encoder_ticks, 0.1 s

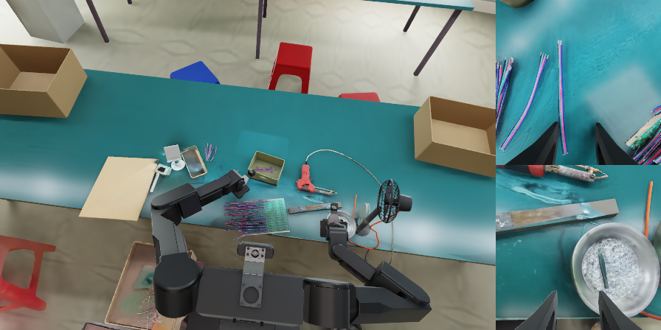R joints -14 59 46 -128 -38 -54 64, 350 -316 104, 57 -11 -82, 1 -99 14, 35. L joints 55 -23 -76 75 61 9 -72, 494 89 13, 10 -11 -99, -66 -75 1, 31. Camera -102 18 1269, 52 3 -86, 10 -99 2
1886,2722,2569,597,1616,1436,2772,35,2671,1786,1180,2905,2748,2154,1230,31

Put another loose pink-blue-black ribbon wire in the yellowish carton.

1886,2722,2569,597,1616,1436,2772,35,2671,1786,1176,2892,2744,2155,1232,30
